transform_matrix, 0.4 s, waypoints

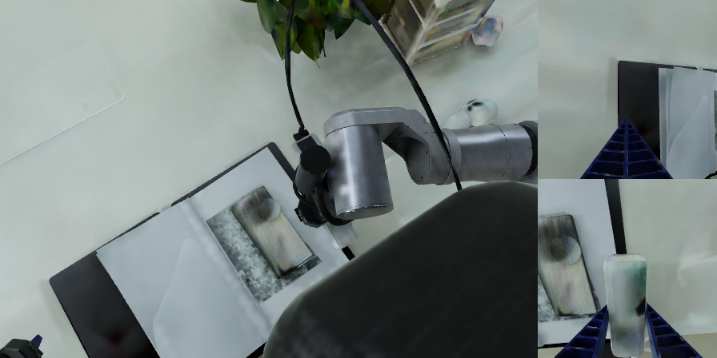R 248 -159 70, 8 -1 -100, -7 -100 0, 43. L 320 346 111, 43 -29 -86, 3 -94 34, 0. Camera 151 29 896, 24 -15 -96, -54 -84 0
right matrix: 0.994 -0.075 0.079 0.248 -0.074 -0.997 -0.007 -0.159 0.079 0.001 -0.997 0.070; gripper: 0.043
left matrix: 0.903 0.035 0.429 0.320 0.174 -0.941 -0.291 0.346 0.393 0.337 -0.855 0.111; gripper: 0.000

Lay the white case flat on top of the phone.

right matrix: 0.996 0.035 0.085 0.277 0.035 -0.999 0.001 -0.071 0.084 0.002 -0.996 0.064; gripper: 0.000
left matrix: 0.902 0.035 0.429 0.320 0.174 -0.941 -0.289 0.346 0.394 0.336 -0.856 0.111
